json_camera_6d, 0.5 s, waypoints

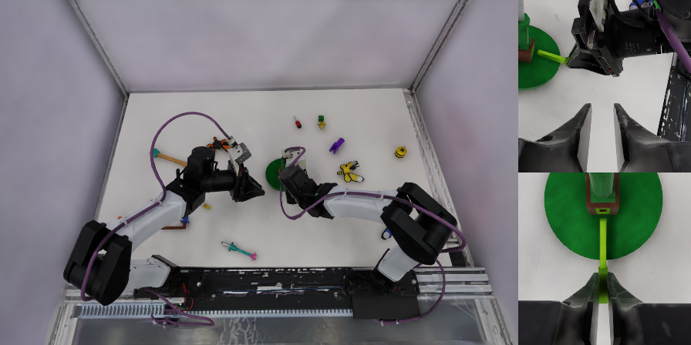R 104 55 1017, -17 -27 95, 96 -25 11, 9. L 0 45 896, 93 -6 37, 34 54 -77, 21. Camera 968, -3 -48 -88
{"right": {"position": [0.104, 0.055, 1.017], "rotation": [-0.203, -0.931, -0.302, 0.964, -0.245, 0.108], "gripper": 0.009}, "left": {"position": [0.000, 0.045, 0.896], "rotation": [0.156, -0.837, -0.524, 0.339, 0.544, -0.768], "gripper": 0.021}}

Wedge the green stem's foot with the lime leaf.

{"right": {"position": [0.103, 0.052, 1.020], "rotation": [-0.202, -0.933, -0.299, 0.963, -0.245, 0.112], "gripper": 0.000}, "left": {"position": [0.000, 0.045, 0.896], "rotation": [0.157, -0.838, -0.522, 0.342, 0.542, -0.768], "gripper": 0.020}}
